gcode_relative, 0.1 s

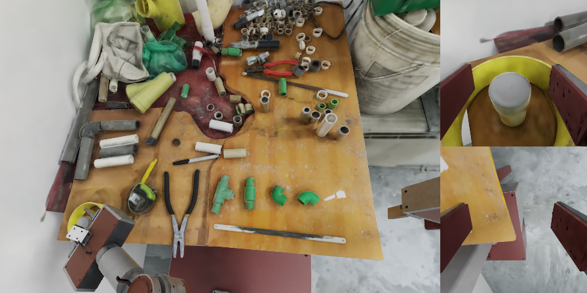R 405 -362 83, -9 15 -98, -15 -98 -14, 63. L 298 373 60, 28 86 -42, 94 -33 -4, 56. Camera 348 -58 589, 32 18 -93, 13 -98 -15

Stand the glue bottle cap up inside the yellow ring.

T2 G91 G1 X-0.8 Y-0.9 Z4.5
